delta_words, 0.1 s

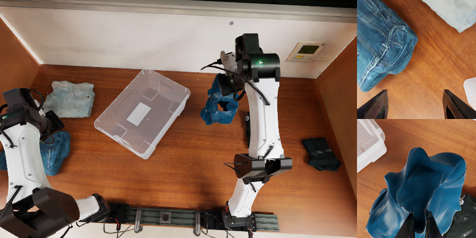R 184 569 423, -7 91 42, 94 -8 33, 9. L -452 663 290, -27 91 30, 74 0 68, 51. Camera 893, 2 89 45, 100 -2 0

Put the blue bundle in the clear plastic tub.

R left 27 up 20 near 6 tipaway 3 ccw 7 tipleft 1 close 9 L right 0 tipaway 0 close 1
